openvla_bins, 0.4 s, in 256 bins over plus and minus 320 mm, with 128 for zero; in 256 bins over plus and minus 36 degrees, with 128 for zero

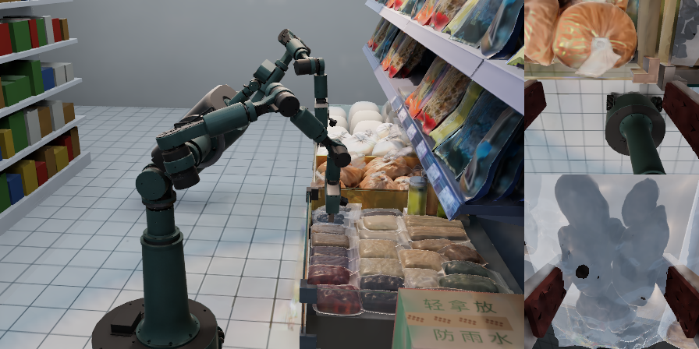R 235 147 1883, 2 85 53, -6 53 -84, 49. L 224 -127 2033, 7 94 34, -11 35 -93, 70. Base. Camera 812, 0 -94 -34

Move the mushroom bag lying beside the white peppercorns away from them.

128 129 129 128 128 128 81 128 128 128 128 128 128 207 128 128 128
